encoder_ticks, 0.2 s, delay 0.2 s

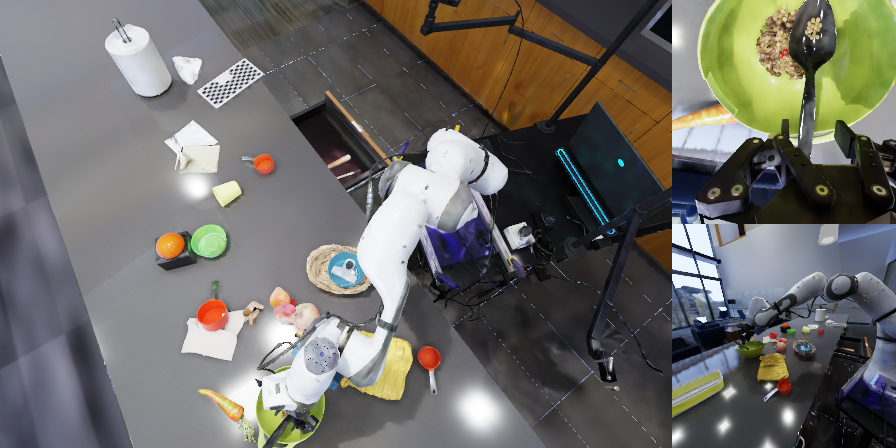R joints 31 45 10 -75 -11 148 6, 678 530 123, 37 28 -88, -61 79 0, 48. Camera 537 491 1119, -11 -42 -90, -97 26 0
2396,2562,2164,1200,1919,3737,2116,48

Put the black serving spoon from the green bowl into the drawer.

2411,2662,2153,1305,1915,3736,2114,48
